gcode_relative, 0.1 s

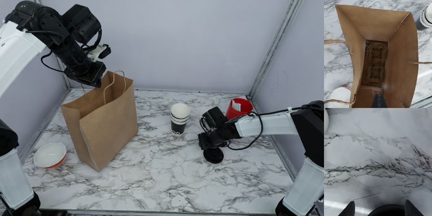R 330 -212 28, 44 10 -89, 22 -97 0, 60. L 298 210 351, 42 -17 -89, -37 -93 0, 2. Camera -180 11 682, 75 -2 -66, 1 -100 4

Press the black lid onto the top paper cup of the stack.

T1 G91 G1 X-2.0 Y-1.0 Z7.5 A0.0 B0.0 C0.0 S93.8
T2 G91 G1 X0.0 Y0.0 Z0.0 A0.0 B0.0 C0.0 S1.1
